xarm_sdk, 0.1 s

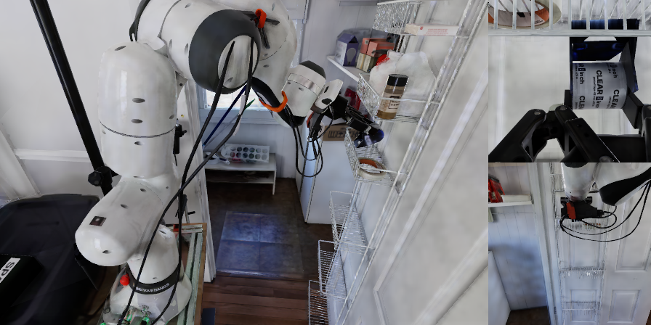R 647 304 348, 86 -26 -43, 29 96 0, 55. Camera 185 -378 661, 6 84 -53, 100 -7 1
arm.set_servo_cartesian([647.5, 303.9, 347.8, 179.6, 64.5, 163.0])
arm.set_gripper_position(526)

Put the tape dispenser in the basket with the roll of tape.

arm.set_servo_cartesian([659.4, 308.7, 326.5, 179.8, 59.1, 163.5])
arm.set_gripper_position(137)
